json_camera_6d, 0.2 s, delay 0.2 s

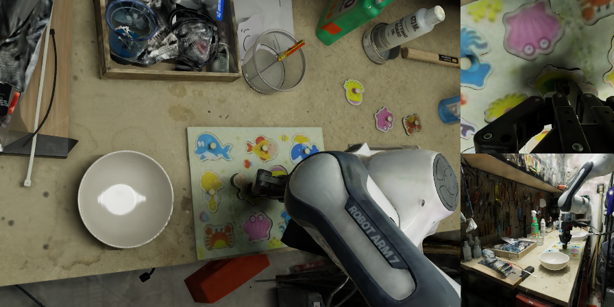R 45 65 808, -61 10 79, -77 -33 -55, 11. Camera 715, 48 -14 -87
{"arm": {"position": [0.045, 0.065, 0.808], "rotation": [-0.204, 0.939, -0.277, -0.766, -0.329, -0.553], "gripper": 0.011}}

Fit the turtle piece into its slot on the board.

{"arm": {"position": [0.051, 0.066, 0.806], "rotation": [-0.196, 0.940, -0.280, -0.770, -0.325, -0.550], "gripper": 0.032}}
